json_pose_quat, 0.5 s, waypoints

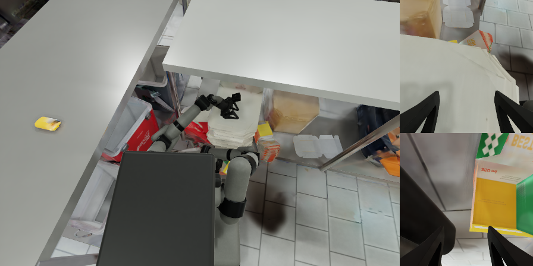R 257 -130 129, -17 -34 -93, 93 -36 -4, 45. L 468 -212 489, -14 -79 -59, -99 9 12, 58. Camera -170 -43 1449, 47 3 -88, 3 -100 -2
{"right": {"position": [0.257, -0.130, 0.129], "rotation": [0.091, 0.807, 0.559, -0.169], "gripper": 0.045}, "left": {"position": [0.468, -0.212, 0.489], "rotation": [0.366, 0.621, -0.641, 0.263], "gripper": 0.058}}

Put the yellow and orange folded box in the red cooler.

{"right": {"position": [0.264, -0.117, 0.110], "rotation": [0.103, 0.803, 0.557, -0.185], "gripper": 0.039}, "left": {"position": [0.467, -0.213, 0.489], "gripper": 0.060}}
